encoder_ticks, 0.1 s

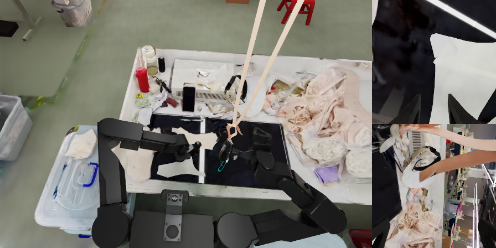R joints -81 75 33 -132 -60 40 82, 343 -296 326, 94 1 -35, 35 -1 94, 99. L joints 97 -15 -107 105 100 22 -73, 376 0 34, 0 2 -100, -91 -42 0, 29. Camera -104 -29 1082, 55 1 -83, 6 -100 2
1127,2899,2427,548,1366,2506,2986,99,3154,1876,828,3243,3181,2303,1218,29

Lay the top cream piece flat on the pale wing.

1127,2899,2427,548,1366,2506,2986,99,3175,1917,840,3106,3179,2085,1195,30
